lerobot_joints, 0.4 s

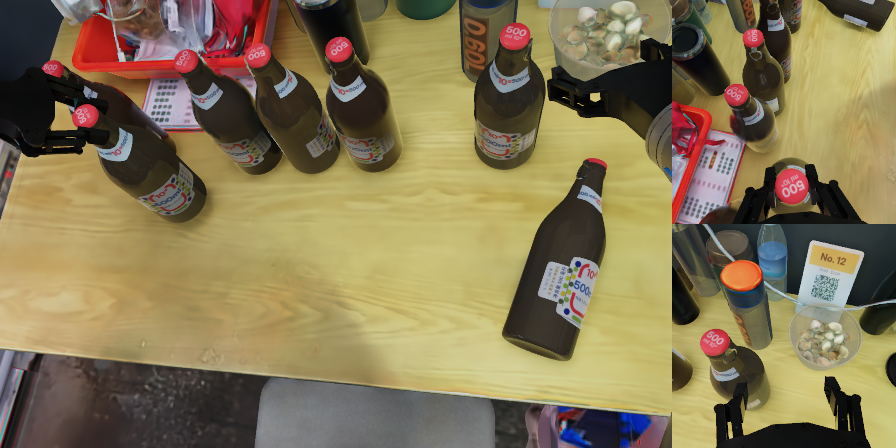R joints -7 16 22 -116 -10 54 48, 462 -325 220, 78 22 -59, 27 -96 0, 72. L joints -106 69 123 -101 -61 15 -44, 420 173 247, 17 -67 -72, -97 -24 0, 29. Camera 149 -209 704, 31 24 -92, 6 -97 -23
{"right_j1.pos": -6.9, "right_j2.pos": 16.0, "right_j3.pos": 22.4, "right_j4.pos": -116.0, "right_j5.pos": -10.0, "right_j6.pos": 54.1, "right_j7.pos": 48.3, "right_grip.pos": 100, "left_j1.pos": -105.6, "left_j2.pos": 69.0, "left_j3.pos": 123.4, "left_j4.pos": -101.3, "left_j5.pos": -60.5, "left_j6.pos": 14.9, "left_j7.pos": -44.1, "left_grip.pos": 40}

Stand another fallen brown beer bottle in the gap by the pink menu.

{"right_j1.pos": -6.9, "right_j2.pos": 16.0, "right_j3.pos": 22.4, "right_j4.pos": -116.0, "right_j5.pos": -10.0, "right_j6.pos": 54.1, "right_j7.pos": 48.3, "right_grip.pos": 100, "left_j1.pos": -103.6, "left_j2.pos": 64.4, "left_j3.pos": 122.8, "left_j4.pos": -94.2, "left_j5.pos": -62.7, "left_j6.pos": 11.2, "left_j7.pos": -45.7, "left_grip.pos": 0}
